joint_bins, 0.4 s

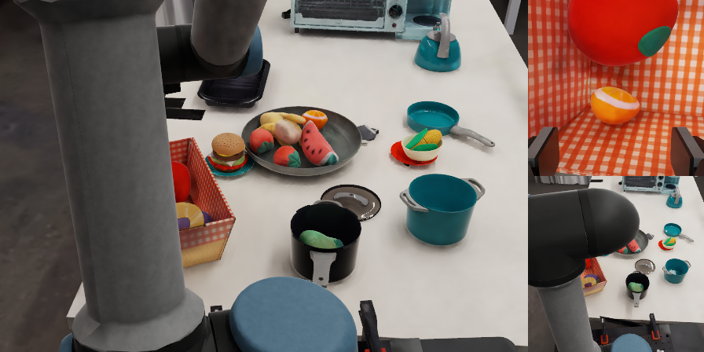R joints -156 -74 116 -144 -88 79, 451 353 157, 17 11 -98, -81 -55 -20, 58. Camera -405 -55 737, 80 17 -57, 20 -98 0

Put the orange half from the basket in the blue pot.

128 128 128 129 129 127 175
